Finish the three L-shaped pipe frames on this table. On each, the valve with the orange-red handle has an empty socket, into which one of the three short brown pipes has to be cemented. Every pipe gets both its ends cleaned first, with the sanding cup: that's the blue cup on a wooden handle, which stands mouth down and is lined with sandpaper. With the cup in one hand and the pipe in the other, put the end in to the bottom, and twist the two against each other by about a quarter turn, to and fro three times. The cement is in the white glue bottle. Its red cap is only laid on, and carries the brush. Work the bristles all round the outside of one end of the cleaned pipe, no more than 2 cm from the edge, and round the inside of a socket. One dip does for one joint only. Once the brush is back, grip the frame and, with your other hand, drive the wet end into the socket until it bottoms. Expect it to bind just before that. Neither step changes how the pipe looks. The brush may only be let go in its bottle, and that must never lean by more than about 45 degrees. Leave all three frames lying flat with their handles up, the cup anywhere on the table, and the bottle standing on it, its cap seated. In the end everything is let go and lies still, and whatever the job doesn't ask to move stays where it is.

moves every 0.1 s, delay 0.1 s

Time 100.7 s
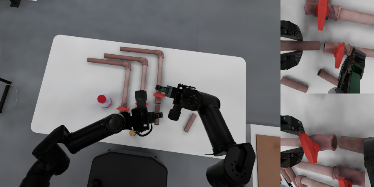C578 R524736312459582539413452509031e563640218 L522733271541590516591458504025e418665226

hold
hold
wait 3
R500499500500500500468 L499499500500500502490
R500499500500500500468 L499499500500501504490
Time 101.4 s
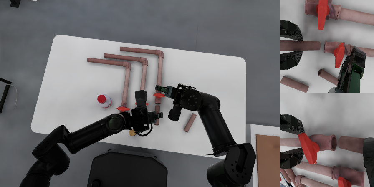C578 R524736311459582539413452509028e563640218 L521733271540590515591459504025e419664226

R501500500500500500475 L501498500500502505490
R501500500500500500475 L501498499500502506490
R500499500500500500475 L500499499501501503490
R500498500
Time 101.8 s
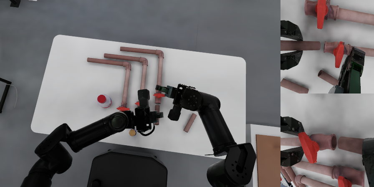C578 R524736311459582539413452509025e563640218 L521733271535592515593464502025e421663227

Le498495505
Le499495505
hold
hold
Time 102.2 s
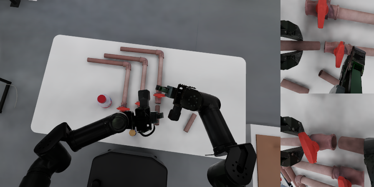C578 R524736311459583539412452509026e563640218 L521733271535592515593464502025e421662228

hold
hold
hold
hold
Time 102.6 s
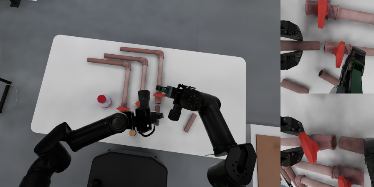C578 R524736311459583539412452509026e563640218 L521733271535592515593464502025e421662228

hold
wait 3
L501500503
L502501506
L502501508
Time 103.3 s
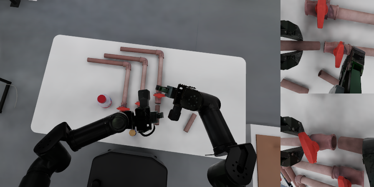C578 R524736311459583539412452509026e563640218 L521733272535592515593464502025e421661229

L502501507
L501501505
L501501504
L501501504e502492507
